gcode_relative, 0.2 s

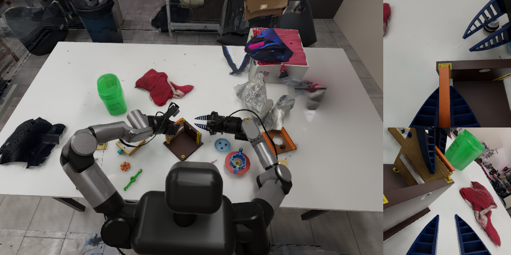R 541 -26 97, 28 91 -29, 77 -3 64, 23. L 504 78 107, 51 -48 -71, -68 -73 1, 12. Camera -130 -32 1051, 55 3 -83, 5 -100 0

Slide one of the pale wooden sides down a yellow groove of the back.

T1 G91 G1 X0.0 Y0.0 Z0.0 A0.0 B0.0 C0.0 S24.6
T2 G91 G1 X0.0 Y0.0 Z-3.1 A0.0 B0.0 C0.0 S0.0
